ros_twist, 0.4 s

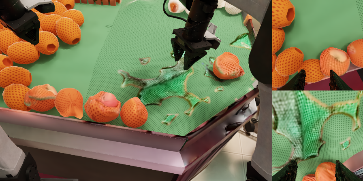R 358 -126 131, -11 16 -98, -88 -47 3, 48. L 362 316 223, 17 2 -99, -59 -80 -12, 32. Camera -84 -8 559, 61 4 -79, 3 -100 -3

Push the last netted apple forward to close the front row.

right_twist: {linear: {x: 0.073, y: -0.085, z: -0.001}, angular: {x: -0.21, y: -0.16, z: 0.24}}
right_gripper: {position: 0.048}
left_twist: {linear: {x: 0.000, y: 0.000, z: 0.000}, angular: {x: 0.00, y: 0.00, z: 0.00}}
left_gripper: {position: 0.032}
